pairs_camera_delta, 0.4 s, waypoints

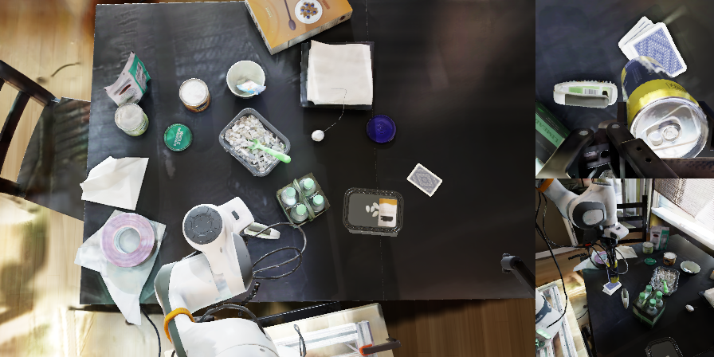R -115 149 1136, 0 20 98, -99 -14 3, 58. Camera 1352, 0 -18 -98

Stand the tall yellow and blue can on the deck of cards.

position x=-25 y=+14 z=+24 rotation rx=+0.4 ry=+0.6 rz=+3.9 grip=-40
